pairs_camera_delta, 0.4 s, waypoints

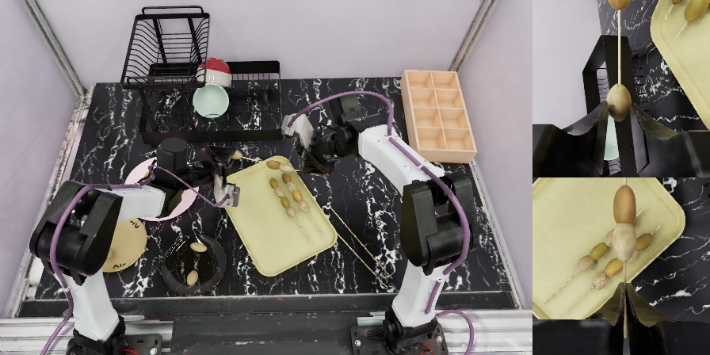R 93 -21 986, -66 23 72, 26 -83 50, 2. L -87 -54 1018, 82 -24 52, -13 81 58, 22. Camera 956, -1 -53 -85

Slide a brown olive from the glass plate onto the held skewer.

R: position x=+0 y=+0 z=+0 grip=-2 | L: position x=+5 y=+3 z=-2 rotation rx=-0.2 ry=-0.7 rz=-1.0 grip=-2
